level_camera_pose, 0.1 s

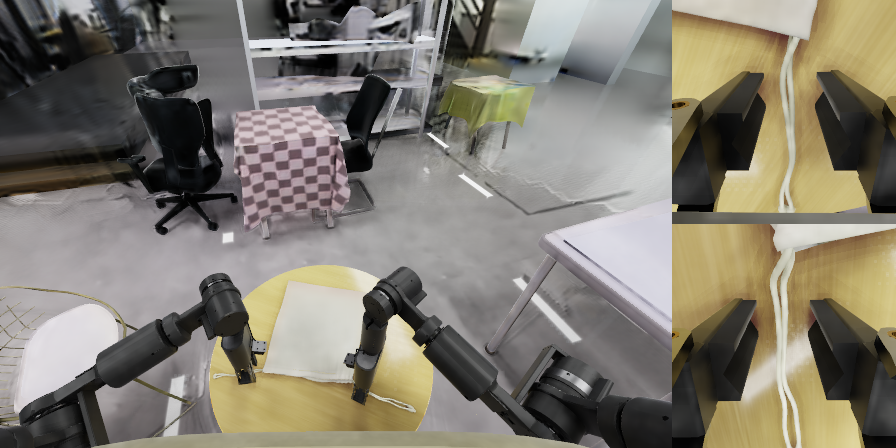R 69 771 303, -1 100 0, 43 0 90, 29. L -223 772 347, 0 100 1, 14 1 -99, 29. Base. Camera 787, 0 63 78, 100 0 0
R517693326499600500543500590029 L444693337500600501514501401029 B500500500

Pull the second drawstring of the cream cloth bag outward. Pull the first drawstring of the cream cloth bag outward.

L444693337500600501513501401029
